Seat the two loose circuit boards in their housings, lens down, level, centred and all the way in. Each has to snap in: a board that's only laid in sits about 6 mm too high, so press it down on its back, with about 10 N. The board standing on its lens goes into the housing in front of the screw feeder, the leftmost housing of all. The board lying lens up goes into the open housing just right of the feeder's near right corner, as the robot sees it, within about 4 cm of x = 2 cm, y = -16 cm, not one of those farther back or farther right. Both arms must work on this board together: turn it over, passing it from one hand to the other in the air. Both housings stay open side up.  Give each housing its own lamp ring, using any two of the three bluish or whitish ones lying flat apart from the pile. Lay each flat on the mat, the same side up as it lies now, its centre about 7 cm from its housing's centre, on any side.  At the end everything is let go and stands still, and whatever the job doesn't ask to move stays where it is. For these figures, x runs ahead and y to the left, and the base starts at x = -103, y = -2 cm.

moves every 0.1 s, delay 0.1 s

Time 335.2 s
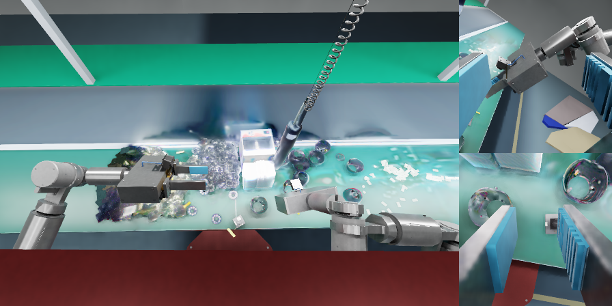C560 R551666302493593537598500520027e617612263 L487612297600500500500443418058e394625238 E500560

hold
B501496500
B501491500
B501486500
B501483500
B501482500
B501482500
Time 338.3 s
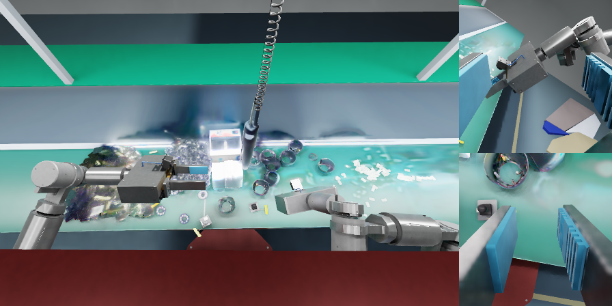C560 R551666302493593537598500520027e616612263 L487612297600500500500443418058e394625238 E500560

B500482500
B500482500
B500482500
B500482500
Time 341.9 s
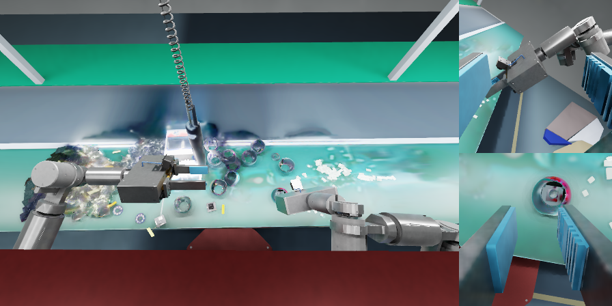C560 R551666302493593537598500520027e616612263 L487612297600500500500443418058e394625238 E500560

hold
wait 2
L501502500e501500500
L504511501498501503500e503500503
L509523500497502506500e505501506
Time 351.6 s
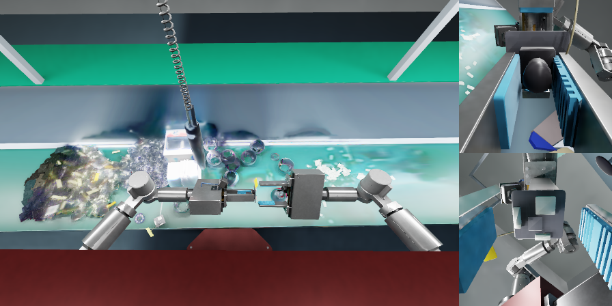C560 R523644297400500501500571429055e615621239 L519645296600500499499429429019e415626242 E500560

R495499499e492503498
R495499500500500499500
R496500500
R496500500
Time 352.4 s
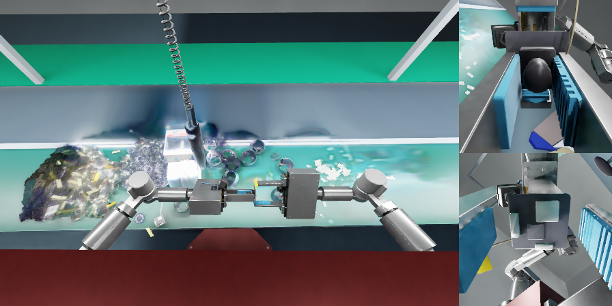C560 R520643297400501500501571429055e612622239 L519645296600500499499429429019e415626242 E500560

R500500500500499500472
R500500500500500500489
R500500500500500500491
R500500500500500500491
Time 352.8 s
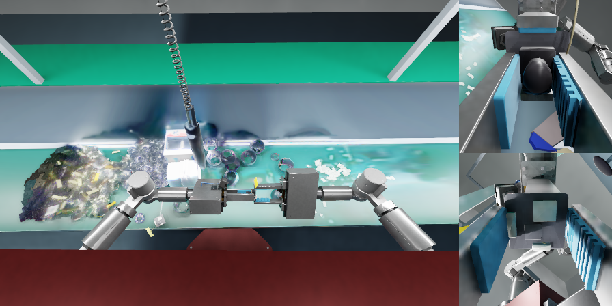C560 R519644297400502500501571429037e612622239 L519644296600500499499429429019e415626242 E500560

R500499500500500500491
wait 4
L500500500500500500540
L500500500500500500540
L500500500500500500521
hold
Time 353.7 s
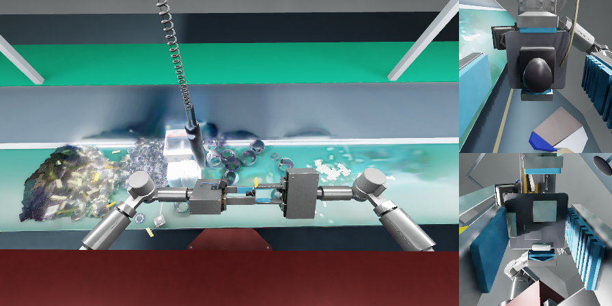C560 R519644297400501500501571429037e612622239 L519644296600500499499429429058e415626242 E500560

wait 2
L484487500
L469473500
L463470500
L463471499
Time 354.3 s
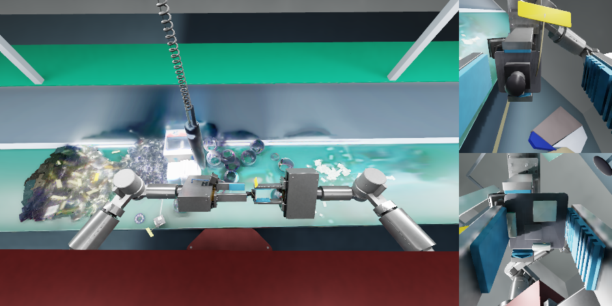C560 R519644297400501500501571429037e612622239 L510637297600500499499429429058e409627240 E500560

L463471499
L463471499
L463470500
L463470500
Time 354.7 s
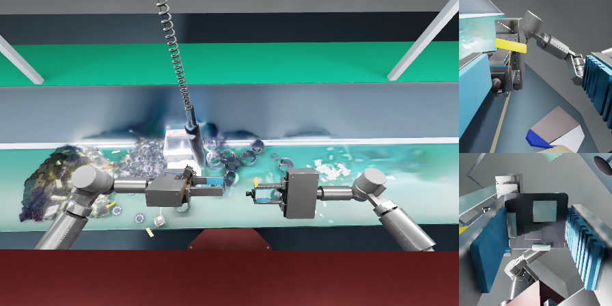C560 R519644297400501500501571429037e612622239 L495624297600500499499429429058e397625237 E500560

L479483500
L495496500
hold
hold
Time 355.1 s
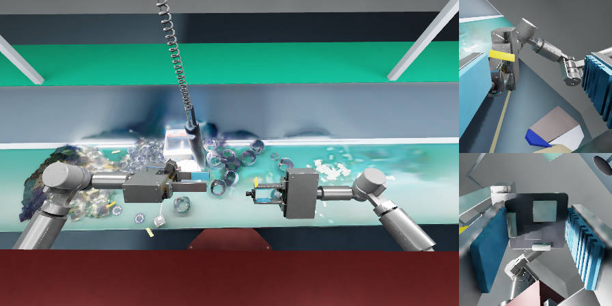C560 R519644297400501500501571429037e612622239 L487618297600500499499430429058e391624237 E500560

B500504500
B500509500
B500514500
B500517500
B500518500
B500518500
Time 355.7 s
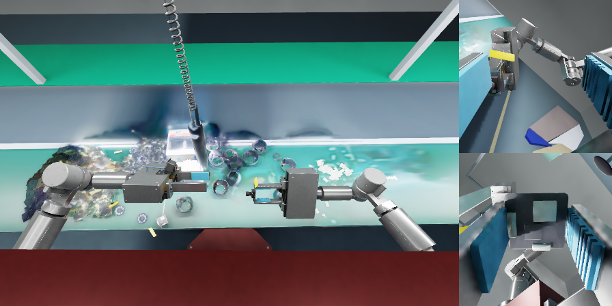C560 R519644297400501500501571429037e612622239 L487618297600500499499430429058e391624237 E500560

B500518500
B500518500
B500518500
B500518500
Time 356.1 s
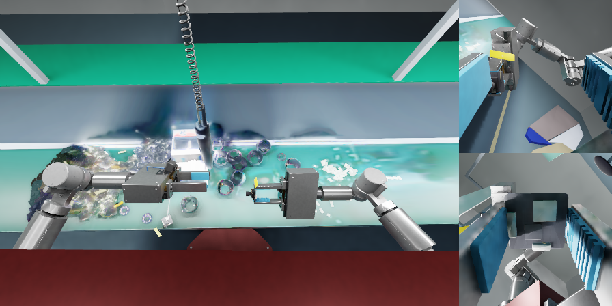C560 R519644297400501500501571429037e612622239 L487618297600500499499430429058e391624237 E500560

B500518500
B500518500
B500518500
B500518500
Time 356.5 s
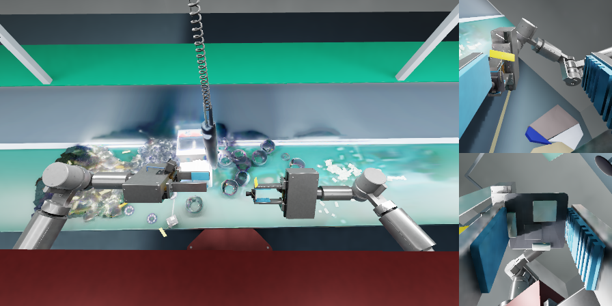C560 R519644297400501500501571429037e612622239 L487618297600500499499430429058e391624237 E500560

B500518500
B500518500
B500518500
B500518500
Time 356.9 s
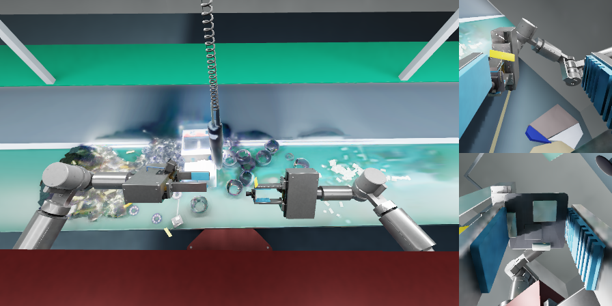C560 R519644297400501500501571429037e612622239 L487618297600500499499430429058e391624237 E500560

B500518500
B500518500
B500518500
B500518500
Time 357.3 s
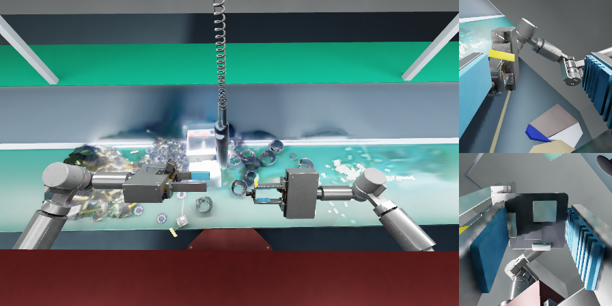C560 R519644297400501500501571429037e612622239 L487618297600500499499430429058e391624237 E500560

B500518500
B500518500
B500518500
B500518500
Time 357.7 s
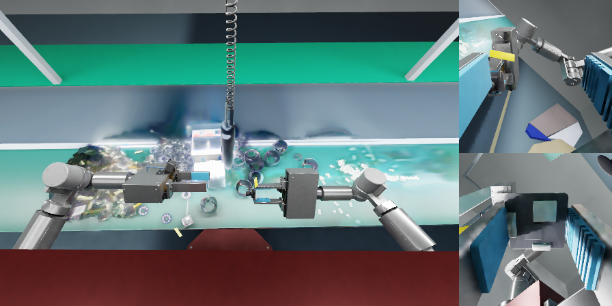C560 R519644297400501500501571429037e612622239 L487618297600500499499430429058e391624237 E500560

B500518500
B500518500
B500518500
B500519500
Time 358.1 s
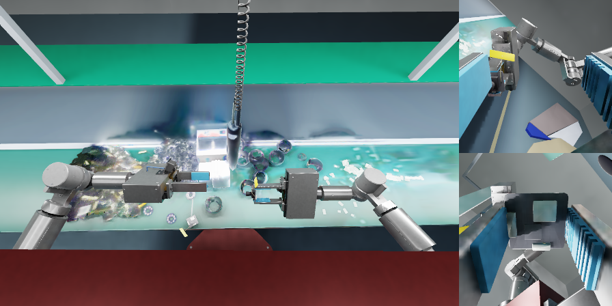C560 R519644297400501500501571429037e612622239 L487618297600500499499430429058e391624237 E500560

B500519500
B500519500
B500518500
B500518500
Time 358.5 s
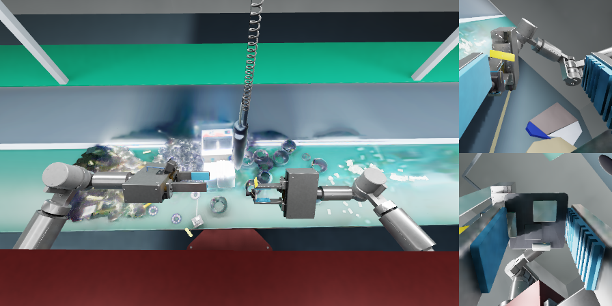C560 R519644297400501500501571429037e612622239 L487618297600500499499430429058e391624237 E500560

B500518500
B500518500
B500518500
B500518500
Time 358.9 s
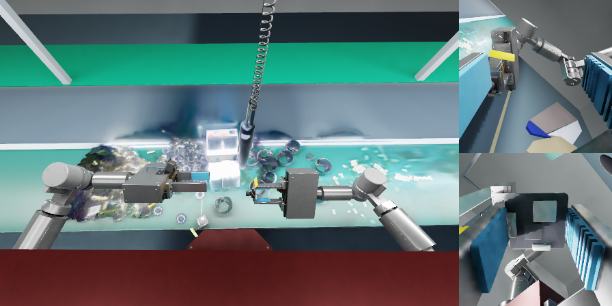C560 R519644297400501500501571429037e612622239 L487618297600500499499430429058e391624237 E500560

B500518500
B500518500
B500518500
B500518500
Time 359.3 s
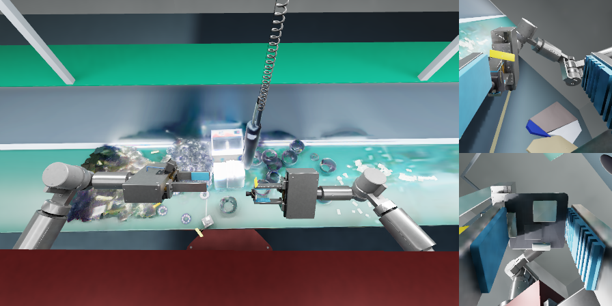C560 R519644297400501500501571429037e612622239 L487618297600500499499430429058e391624237 E500560

B500518500
B500518500
B500518500
B500518500
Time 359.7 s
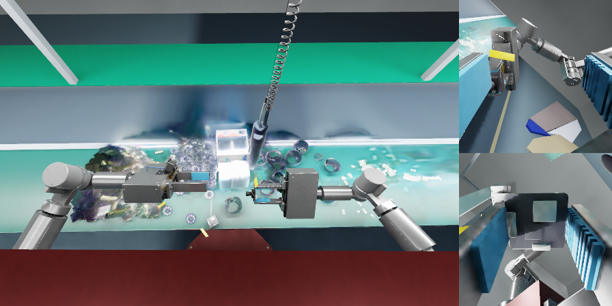C560 R519644297400501500501571429037e612622239 L487618297600500499499430429058e391624237 E500560

B500518500
B500518500
B500518500
B500518500
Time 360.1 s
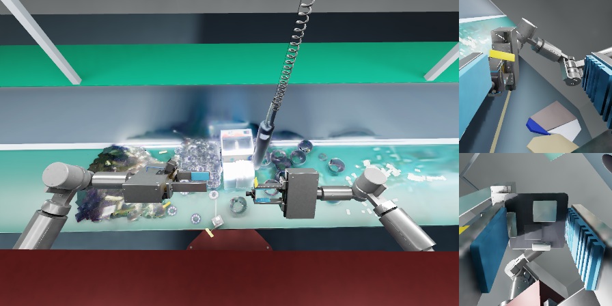C560 R519644297400501500501571429037e612622239 L487618297600500499499430429058e391624237 E500560

B500518500
B500518500
B500518500
B500518500
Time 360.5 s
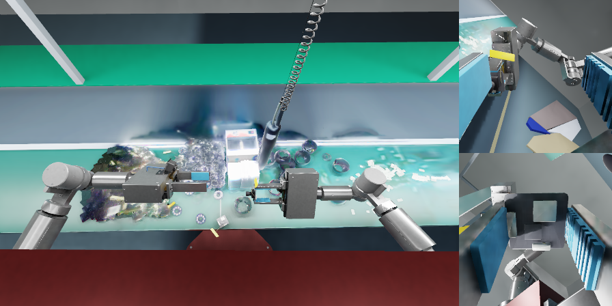C560 R519644297400501500501571429037e612622239 L487618297600500499499430429058e391624237 E500560

B500518500
B500518500
B500518500
B500518500
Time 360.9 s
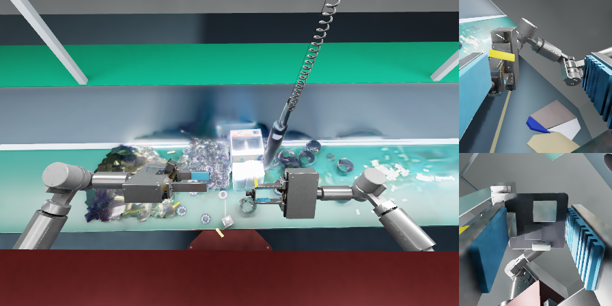C560 R519644297400501500501571429037e612622239 L487618297600500499499430429058e391624237 E500560

B500518500
B500518500
B500518500
B500518500
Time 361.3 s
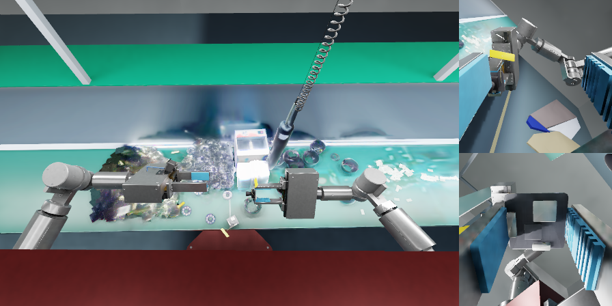C560 R519644297400501500501571429037e612622239 L487618297600500499499430429058e391624237 E500560

B500518500
B500513500
B500509500
hold
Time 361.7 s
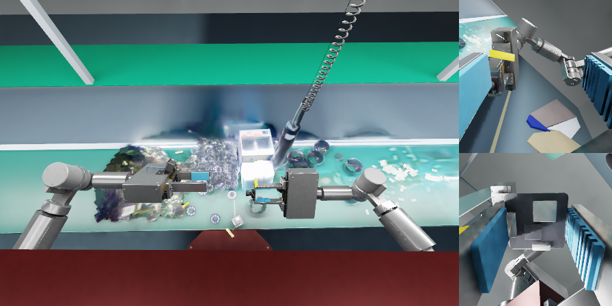C560 R519644297400501500501571429037e612622239 L487618297600500499499430429058e391624237 E500560

hold
hold
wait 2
R500502499501499499490e500500501
R498508496501497496490e499500503
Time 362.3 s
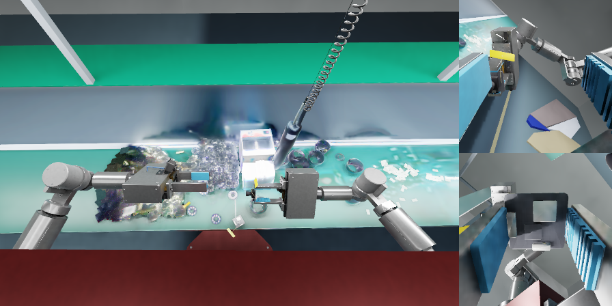C560 R519644297400502500502571429037e612622240 L487618297600500499499430429058e391624237 E500560

R496516491502494493490e498499506
R496523487503491489490e496499509
R497529485504489486490e495499512
R501535485506487483490e495498514
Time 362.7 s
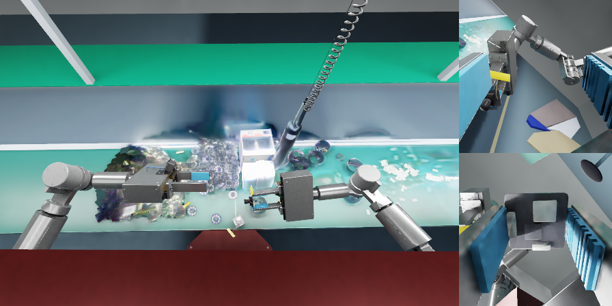C560 R518652293402515490518571432037e611622243 L487618297600500499499430429058e391624237 E500560

R507541487507486480490e494497517
R513544492507486477490e493497518
R520545498508487475490e492496519
R527543506510488474490e492496519
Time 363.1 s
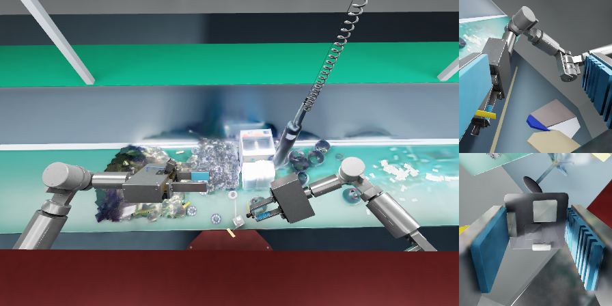C560 R522670288415546473552566446037e608621250 L487618297600500499499430429058e391624237 E500560

R534540514511489472490e492495520
R540534522511490472490e491494521
R544527530512492472490e491493520
R545519536513494473490e492493519
